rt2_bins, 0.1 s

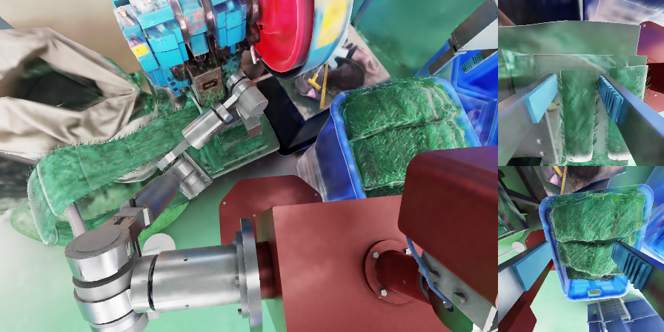R 381 -366 350, -1 -2 -100, 0 -100 2, 74. L 413 98 19, 5 -16 -99, -95 -33 0, 50. Camera 68 177 804, 24 -7 -97, -10 -99 5

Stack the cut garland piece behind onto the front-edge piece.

0 128 128 128 128 128 128 0 128 127 128 128 128 128 79
